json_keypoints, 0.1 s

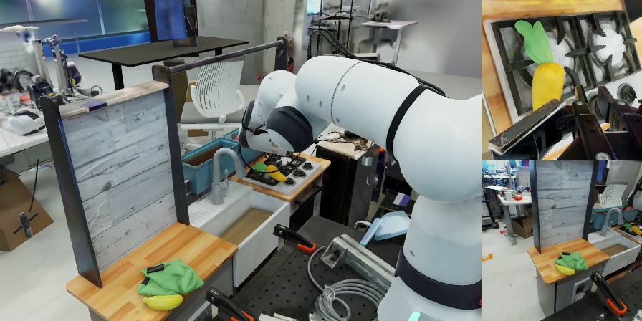R 639 -569 126, 35 -50 -79, -24 -86 44, 16. Camera -29 538 724, 55 -71 -44, -79 -61 0
{"arm": {"points": [596.5, -509.3, 221.2, 643.1, -554.0, 118.5, 634.6, -584.9, 134.3]}}

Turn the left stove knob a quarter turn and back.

{"arm": {"points": [590.3, -493.5, 218.8, 635.4, -534.4, 114.0, 627.9, -565.5, 128.8]}}
